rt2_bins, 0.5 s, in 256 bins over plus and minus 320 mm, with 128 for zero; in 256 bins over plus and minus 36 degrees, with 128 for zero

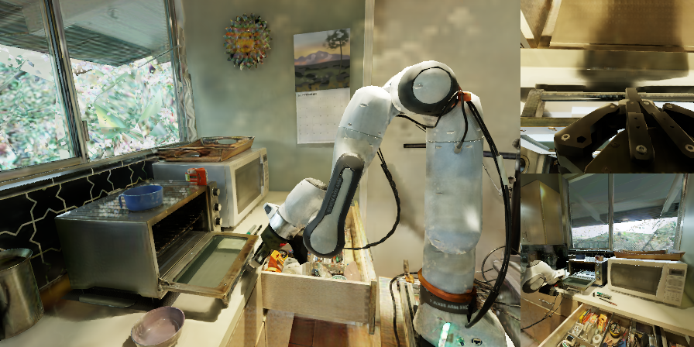R 527 74 39, 60 8 -80, -14 99 0, 0. Camera 193 758 508, 37 -90 -22, -93 -37 -5

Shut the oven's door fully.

0 134 129 157 128 122 128 255
